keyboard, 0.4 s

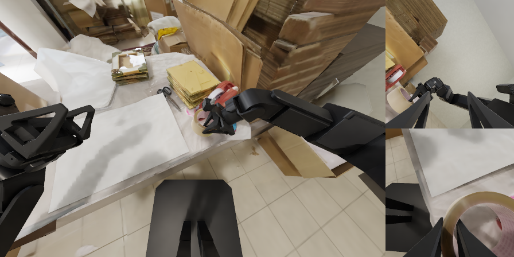R 51 345 197, -67 74 -7, -6 5 100, 17. L -212 157 127, 77 -37 51, 6 -77 -64, 49. Base. Camera 438, 1 86 50, 100 -2 0

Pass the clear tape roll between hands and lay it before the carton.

R> a15 r44 s4 k1 e2 j13 x17 L> a2 r3 i1 q1 l1
